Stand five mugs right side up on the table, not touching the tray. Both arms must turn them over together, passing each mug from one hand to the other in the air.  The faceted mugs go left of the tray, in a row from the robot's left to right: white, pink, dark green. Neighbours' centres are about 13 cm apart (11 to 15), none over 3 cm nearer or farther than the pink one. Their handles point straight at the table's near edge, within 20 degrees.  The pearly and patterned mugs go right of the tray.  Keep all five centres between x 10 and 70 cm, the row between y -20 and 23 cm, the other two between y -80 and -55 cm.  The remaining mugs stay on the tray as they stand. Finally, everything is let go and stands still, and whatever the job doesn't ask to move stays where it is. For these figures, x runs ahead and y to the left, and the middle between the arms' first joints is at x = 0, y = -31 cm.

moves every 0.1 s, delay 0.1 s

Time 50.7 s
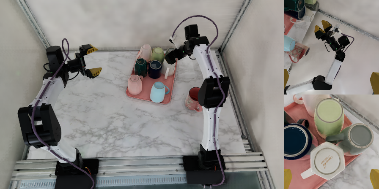C560 R549700435465582545575495566092 L455666399587515548494408540093

R494508495497496505500
R495508495497497505500
R495508495496497504500
R495507495496497504500
R495506495497497504500
R495505495497497504500
R495505495497497505500
R495506495497497505500
R495506495497497504500
R495506495496497504500
R495506494496497504500
R495506494496497504500
R495506495496497504500
R495506495496497504500
R495506495496497504500
R495506494496497504500
R495506494496497504500
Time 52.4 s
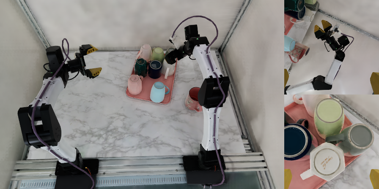C560 R549700435465582545575495566092 L455666399587515548494408540093

R495506495496497504500
R496506495496497504500
R496506495496497504500
R497507494496497503500
R497508494496497503500
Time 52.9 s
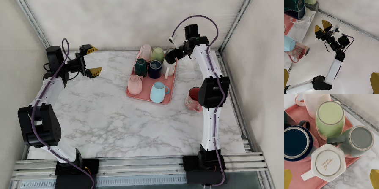C560 R548699436464581546574496567092 L455666399587515548494408540093

R497509494496498503500
R497511497497498504500
R496514500498497504500
R495526500497497505500
R494537500496497505500
R487546498494496506500
R480546498494496506500
